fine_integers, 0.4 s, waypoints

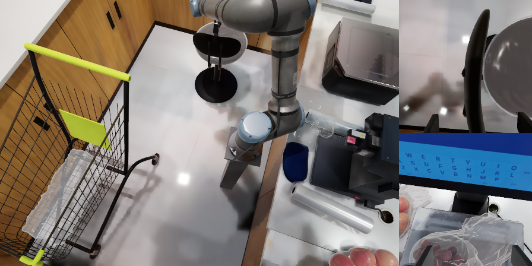R 380 -385 411, 48 1 -88, 1 -100 0, 87. L -256 939 45, -1 0 -100, 0 100 0, 88. Camera -113 -96 1048, -9 39 -92, 97 23 0
37967,-38501,41143,-30412,-199,-7785,8709,-25635,93925,4546,-76,-31362,2,8760

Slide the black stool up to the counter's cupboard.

37967,-38504,41144,-30413,-198,-7786,8715,-25572,93895,728,-71,-31369,7,8021
